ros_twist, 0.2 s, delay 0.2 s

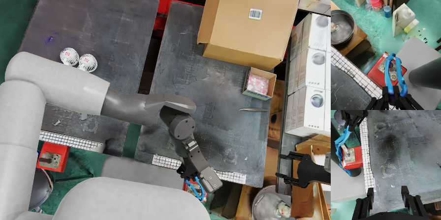R 228 -377 162, 12 76 -64, 99 -16 0, 47. L 158 -147 89, -46 -41 -79, -66 75 0, 9. Camera 133 10 867, 27 -4 -96, 17 -98 9

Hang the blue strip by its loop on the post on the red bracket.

right_twist: {linear: {x: 0.000, y: 0.000, z: 0.000}, angular: {x: 0.00, y: 0.00, z: 0.00}}
right_gripper: {position: 0.047}
left_twist: {linear: {x: 0.016, y: -0.016, z: -0.001}, angular: {x: 0.00, y: 0.00, z: 0.00}}
left_gripper: {position: 0.000}
